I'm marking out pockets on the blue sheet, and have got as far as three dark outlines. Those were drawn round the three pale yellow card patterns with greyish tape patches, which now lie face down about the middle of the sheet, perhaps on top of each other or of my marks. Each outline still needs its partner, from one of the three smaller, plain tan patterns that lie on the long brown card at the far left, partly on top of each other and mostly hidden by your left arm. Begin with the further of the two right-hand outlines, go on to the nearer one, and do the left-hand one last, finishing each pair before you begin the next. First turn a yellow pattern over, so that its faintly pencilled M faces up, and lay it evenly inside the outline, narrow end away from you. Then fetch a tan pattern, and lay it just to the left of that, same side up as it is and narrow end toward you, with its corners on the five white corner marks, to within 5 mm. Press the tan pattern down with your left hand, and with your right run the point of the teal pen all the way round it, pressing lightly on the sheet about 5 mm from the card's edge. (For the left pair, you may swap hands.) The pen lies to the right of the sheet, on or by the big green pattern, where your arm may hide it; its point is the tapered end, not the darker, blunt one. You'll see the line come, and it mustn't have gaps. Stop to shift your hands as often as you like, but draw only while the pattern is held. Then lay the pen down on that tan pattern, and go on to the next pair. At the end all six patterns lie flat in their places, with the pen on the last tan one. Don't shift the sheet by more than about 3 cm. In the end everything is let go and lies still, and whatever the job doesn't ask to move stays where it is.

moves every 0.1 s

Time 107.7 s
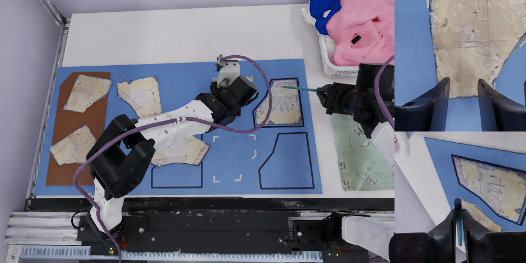C571 R576682339504580560491561421006 L507708340505573568600498495032

R487485533522480484494 L501498501
R484485533522479485494 L501498501
R481487533522479485494 L501498501
R478491532521478487494
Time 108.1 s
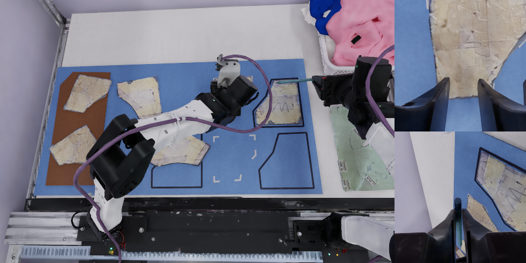C571 R571678346501567574513573433006 L507708340505573569600498495032

R474492531521477487494
R473491530521476488494
R471490529522475489494
R469490528522474490494
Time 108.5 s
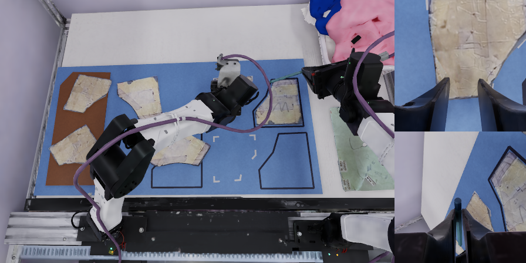C571 R565677353490557582533579449006 L507707340505572569600498495032

R467489527523474490494
R465489526523474491494
R463485526524474492494
R462483526525473493494
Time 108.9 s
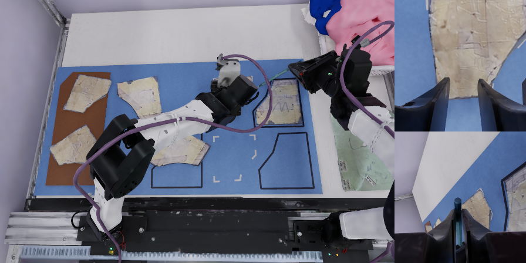C571 R556680357474549583548581467006 L507707340505572569600498495032

R461480527527473494494
R459477526528473495494
R457478524528473496494
R455480522528472497494
